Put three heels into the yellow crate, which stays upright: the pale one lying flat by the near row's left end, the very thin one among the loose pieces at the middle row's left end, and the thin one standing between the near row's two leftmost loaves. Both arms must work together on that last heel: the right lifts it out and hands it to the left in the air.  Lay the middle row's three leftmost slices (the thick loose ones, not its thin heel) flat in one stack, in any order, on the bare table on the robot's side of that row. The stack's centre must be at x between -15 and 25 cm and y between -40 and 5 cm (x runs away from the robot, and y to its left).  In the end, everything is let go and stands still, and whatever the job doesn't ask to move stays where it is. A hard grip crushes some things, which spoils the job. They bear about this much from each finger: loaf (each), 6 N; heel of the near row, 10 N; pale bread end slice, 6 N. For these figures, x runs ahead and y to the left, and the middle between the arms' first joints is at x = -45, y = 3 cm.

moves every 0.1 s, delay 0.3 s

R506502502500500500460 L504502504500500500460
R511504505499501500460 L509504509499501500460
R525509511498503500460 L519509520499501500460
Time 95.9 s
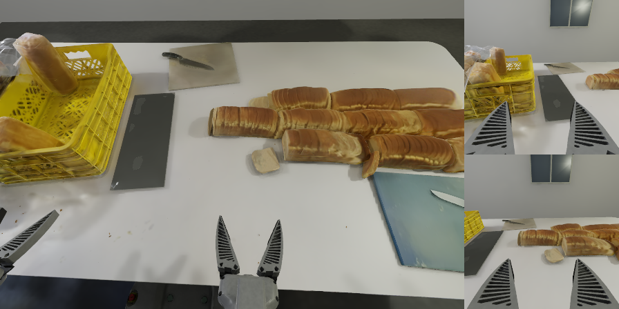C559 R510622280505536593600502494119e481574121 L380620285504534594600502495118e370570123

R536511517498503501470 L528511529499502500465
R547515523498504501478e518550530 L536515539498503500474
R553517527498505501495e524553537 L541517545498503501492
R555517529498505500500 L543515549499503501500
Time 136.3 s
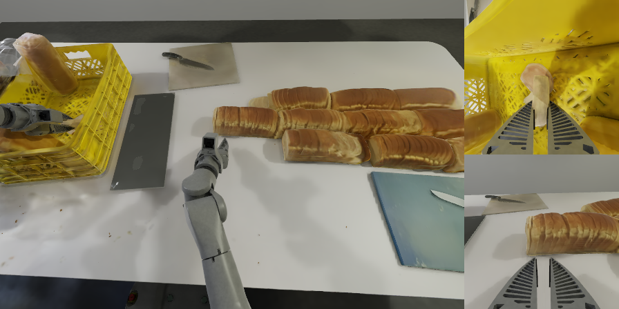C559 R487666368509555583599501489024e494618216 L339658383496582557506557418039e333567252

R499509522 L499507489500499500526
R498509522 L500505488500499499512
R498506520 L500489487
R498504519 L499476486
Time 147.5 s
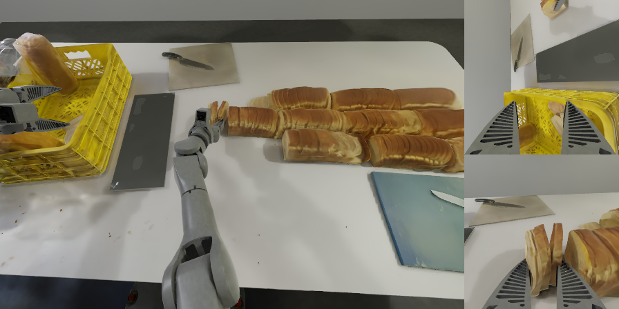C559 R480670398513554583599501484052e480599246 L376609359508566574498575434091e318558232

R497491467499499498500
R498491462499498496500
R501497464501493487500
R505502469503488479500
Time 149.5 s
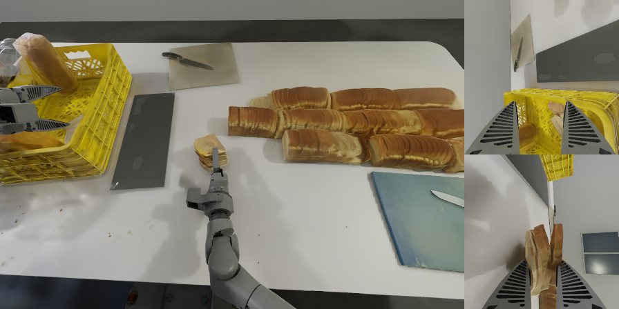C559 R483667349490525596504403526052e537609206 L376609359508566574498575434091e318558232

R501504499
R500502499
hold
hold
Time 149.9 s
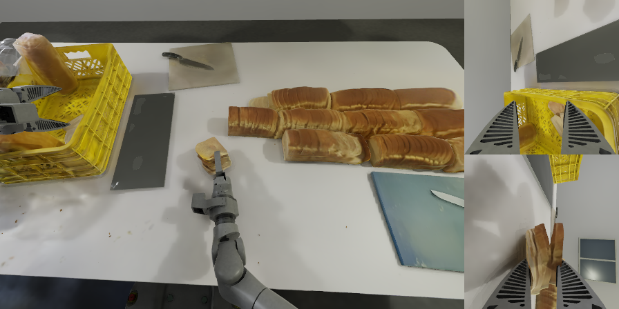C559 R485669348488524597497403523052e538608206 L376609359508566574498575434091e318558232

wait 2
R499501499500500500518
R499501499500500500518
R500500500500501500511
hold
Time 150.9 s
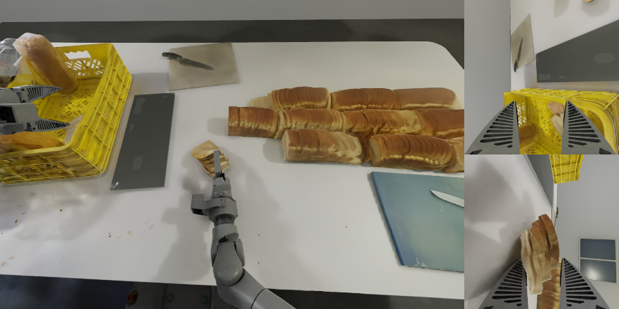C559 R485670347489524596497403524068e538608205 L376609359508566574498575434091e318558232

R502499488
R505500481
R506500477
R506501475
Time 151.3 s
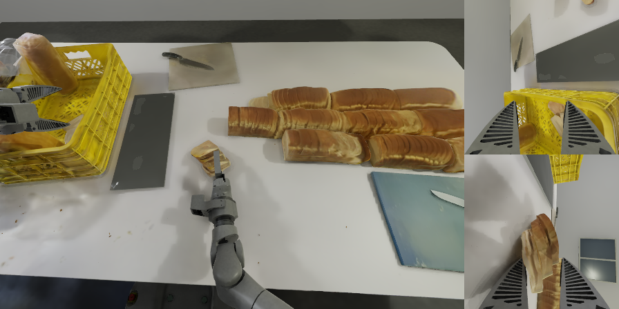C559 R485669346489524597497403524068e539608205 L376609359508566574498575434091e318558232

R506500475
R506499475
R506499475
R506493474
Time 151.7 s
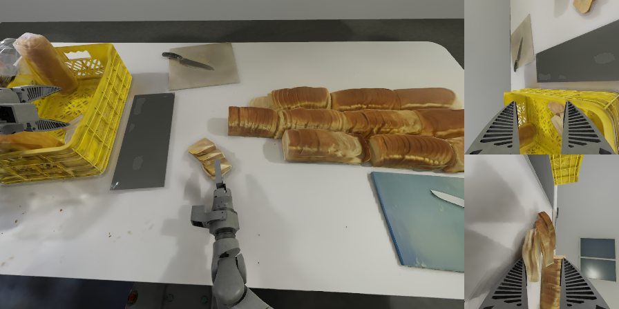C559 R486670337489524596498403524068e542606199 L376609359508566574498575434091e318558232

R506487473
R507476471
R508468471
R507472479
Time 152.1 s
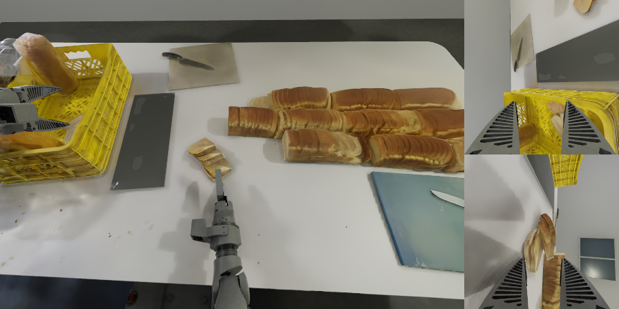C559 R487668326489524596498403524068e546603193 L376609359508566574498575434091e318558232

R506481486e510487487
R504489495e504494491
R502499496
hold
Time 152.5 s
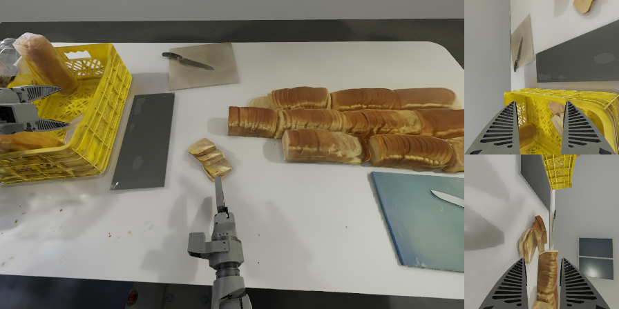C559 R488659316489524596498403524068e552597187 L376609359508566574498575434091e318558232

R501497502
R501497503
R501497503
R501498502
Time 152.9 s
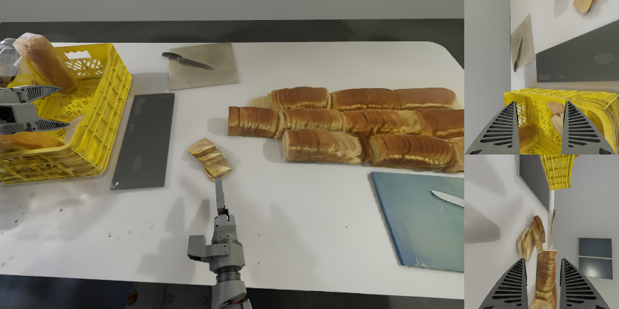C559 R489658314489524596498403524068e553595185 L376609359508566574498575434091e318558232

hold
hold
hold
hold
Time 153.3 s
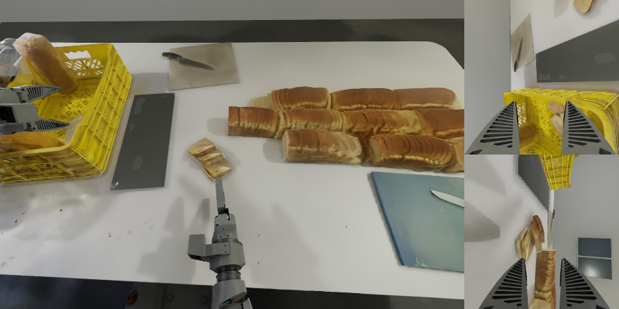C559 R489657315489524596497403524068e553595185 L376609359508566574498575434091e318558232

L505504502500501500460
L510508503501502499460
L522516506503505499460
L532525507504507499460
L543536509504509499467
L549539511505511499489
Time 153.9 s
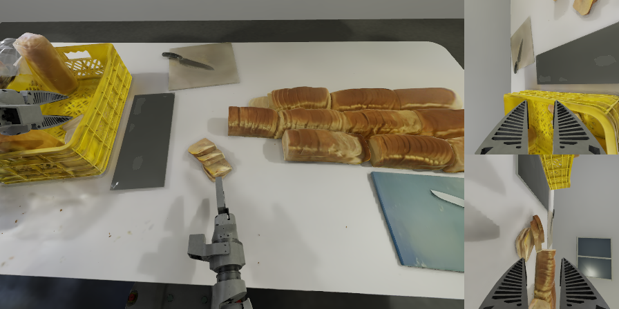C559 R489657315489524597497403524068e553595185 L379611360510565575497576435045e319560232

L553541511506512499505
L553541511506512499505e518536507
L553541510506512498505e521535508
L554543510505512498505
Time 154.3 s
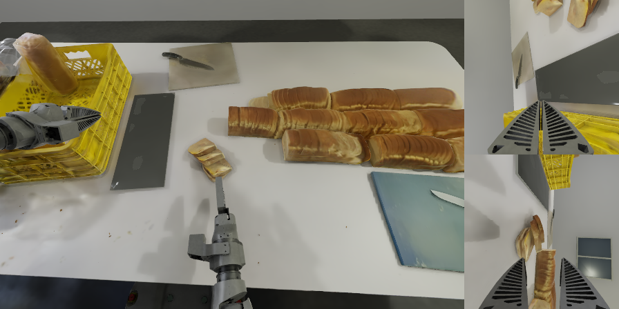C559 R489657315489524597497403524068e553595185 L395624363520559578490580441003e323570235

L554543510505511498505
L553538512506511498505
L553536512507512498505
L553536513507512499505
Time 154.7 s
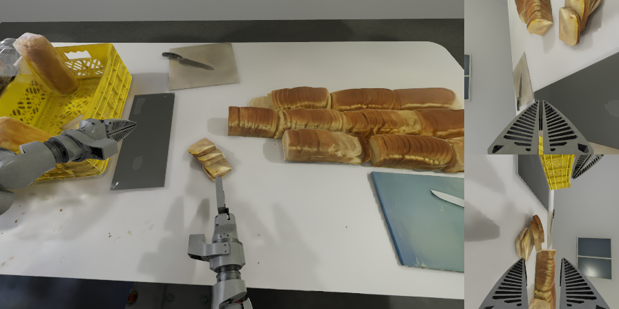C559 R489657315489524597497403524068e553595185 L416641367534552578483585450003e331582239

L553537513506511499505
L553536514506511498505
L545534514505510498505
L537532513503509499505
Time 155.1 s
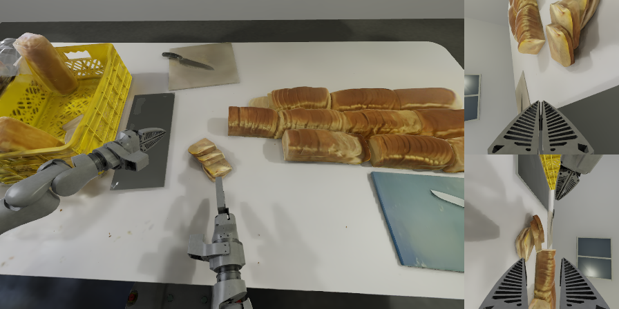C559 R489657315489524597497403524068e553595185 L439659371549544576477590463003e346590247

L526527512502507500505
L519524511501505500505
L511516507500503500505
L507509503500501500505
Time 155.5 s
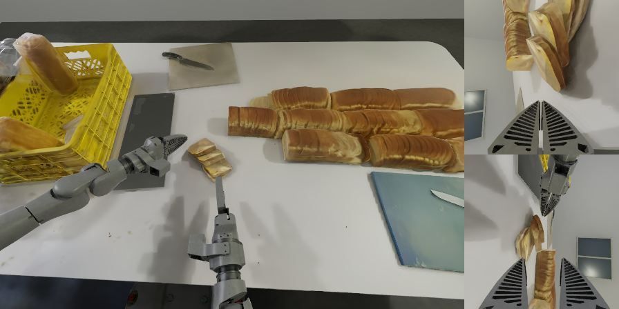C559 R489657315489524597497403524068e553595185 L453673375558539571475592470003e361592256

L504504501500501500505
L503502499500501500505
L502500500500501500505
L501500499500500500505
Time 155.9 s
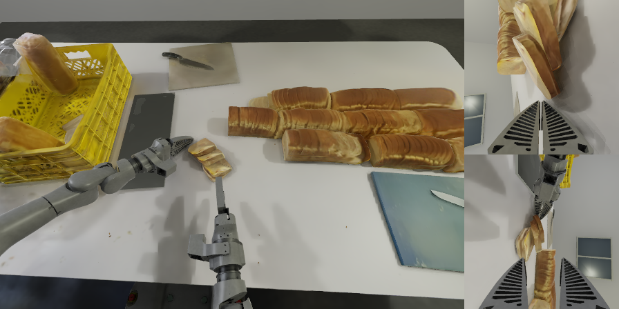C559 R489657315489524597497403524068e553595185 L455678377559539570474592470003e371590260

L501500499500500500505
L500501499500500500505
L498502500500500500505
L500501499500500500505
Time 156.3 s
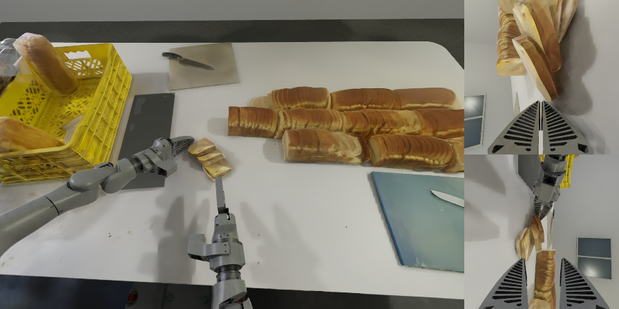C559 R489657315489524597497403524069e553595185 L456678377560539570474592471003e372590261

L502499499500500500505
L501500499500500500505
L497501501500500500505
L498500501500500500505
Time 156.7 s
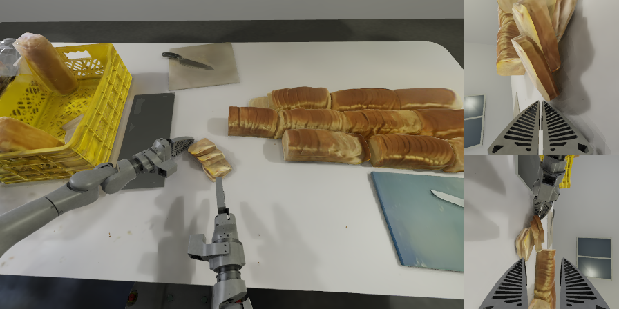C559 R489657315489524597497403524069e553595185 L456678377560539570474592471003e372590261

L501499500500500500505
L501499500500500500505
L499500501500500500505
L499500501500500500505
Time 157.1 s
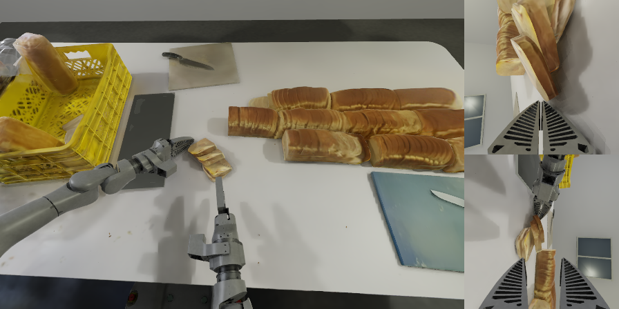C559 R489657315489524597497403524069e553595185 L456678377560539570474592471003e372590261

L501499500500500500505
L501499500500500500505
L500500500500500500505
L499501500500500500505
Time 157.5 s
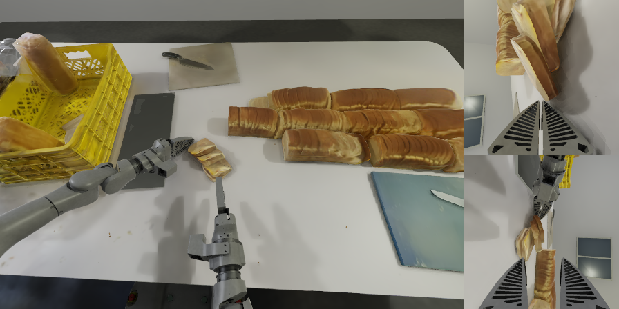C559 R489657315489524597497403524069e553595185 L456678377560539570474592471003e372590261

L499500500500500500505
L501500500500500500505
L501500500500500500505
L500500500500500500505
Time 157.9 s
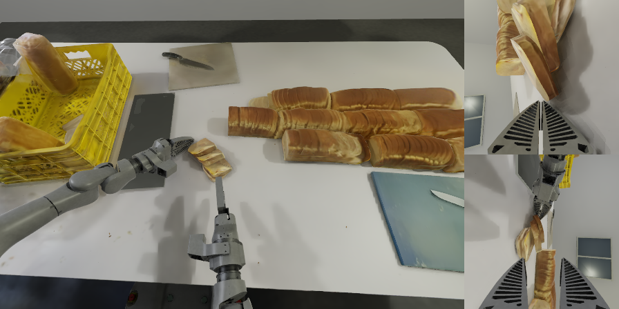C559 R489657315489524597497403524069e553595185 L456678377560539570474592470003e372590261

L499500500500500500505
L500500500500500500505
L500500500500500500505
L500500500500500500505
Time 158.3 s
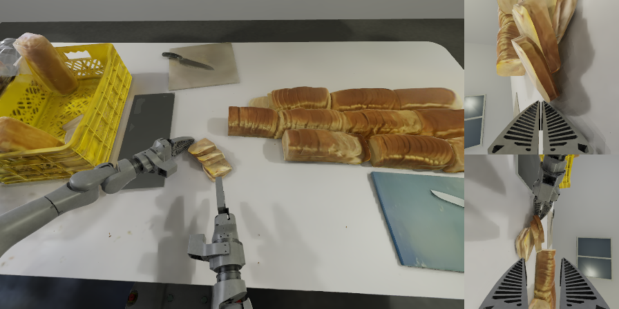C559 R489657315489524597497403524069e553595185 L456678377560539570474592471003e372590261

L504500499500501500505
L508500497500501500505
L513499495500502500505
L514499494500502500505
L512499493500501500505
L511498492500501500505
L509498491500501500505
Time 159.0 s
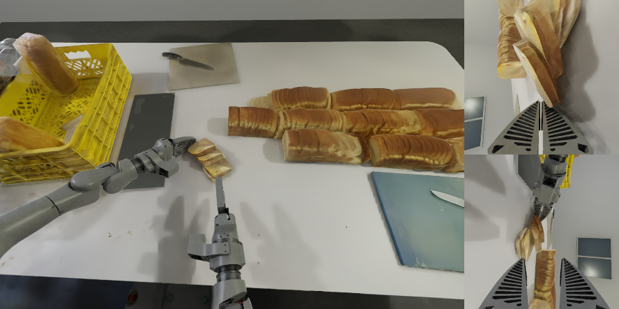C559 R489657315489524597497403524069e553595185 L459677376561539569474592471003e372590261

L508497491500500501505
L508497491500500500505
L508497492500501500505
L506501494500501500505
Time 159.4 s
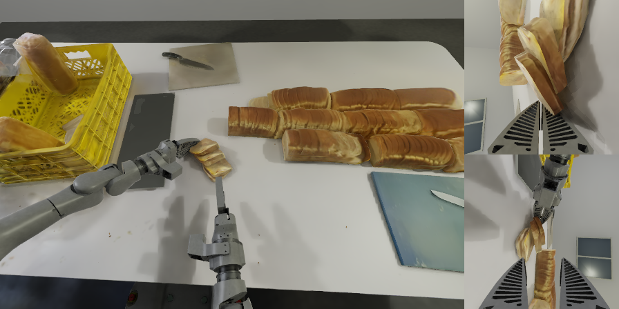C559 R489657315489524597497403524069e553595185 L463676373562539568474592472003e371592259

L504504496500500500505
L503508497500500500505
L502511497500500500505
L502508497500500500505
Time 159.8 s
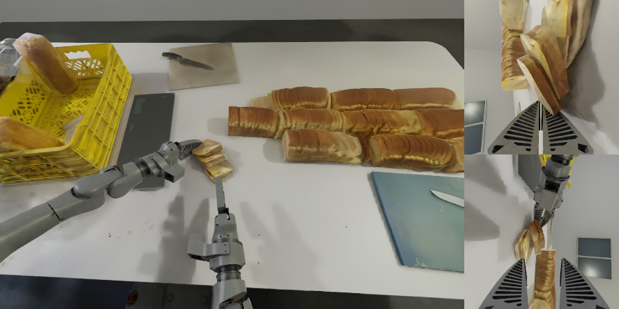C559 R489657315489524597497403524069e553595185 L466675370563539568473592472003e369593258

L504503497500501500505
L503501497500501500505
L503501497499501500505
L503501498500501500505
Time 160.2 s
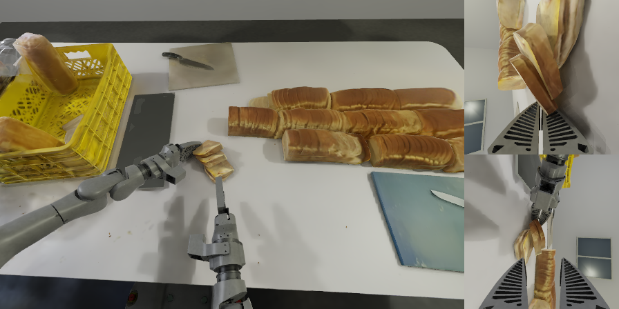C559 R489657315489524597497403524069e553595185 L466678370562538568474592472003e371593258

L502500498500500500505
L501500499500500500505
L500501500500500500505
L499502500500500501505
